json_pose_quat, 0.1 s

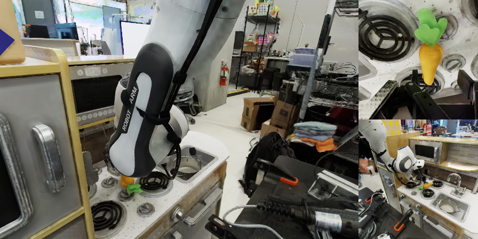R 708 79 157, 41 -17 -90, 37 93 0, 59. Camera 231 397 542, 60 -72 -36, -76 -65 4
{"arm": {"position": [0.708, 0.079, 0.157], "rotation": [0.222, 0.184, 0.957, -0.044], "gripper": 0.059}}

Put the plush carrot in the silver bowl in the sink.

{"arm": {"position": [0.710, 0.078, 0.148], "rotation": [0.221, 0.185, 0.957, -0.043], "gripper": 0.058}}
